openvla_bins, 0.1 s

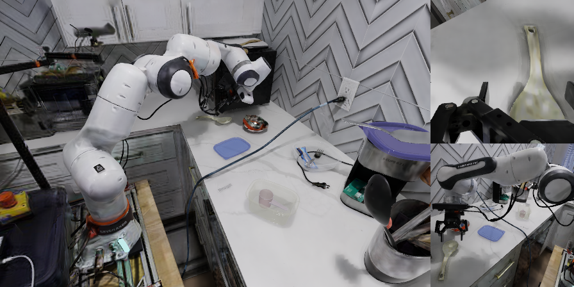R 16 -173 1117, -61 51 61, 29 -57 77, 86. Camera 577, -1 -82 -57

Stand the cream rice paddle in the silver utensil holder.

128 128 130 128 127 128 248
